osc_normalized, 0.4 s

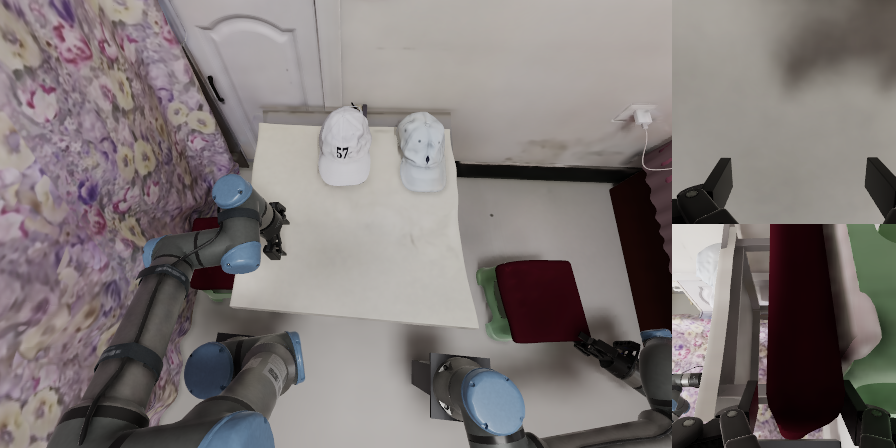R 180 -778 256, 55 83 0, -1 1 -100, 56. L 348 206 601, -1 -17 -99, 100 5 -2, 88. Camera 81 -3 1485, 34 7 -94, 9 -100 -4

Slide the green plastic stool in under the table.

[-0.159, -0.273, -0.010, -0.009, 0.048, -0.015, -1.00, -0.050, 0.694, -0.036, -0.154, -0.017, 0.037, -1.00]
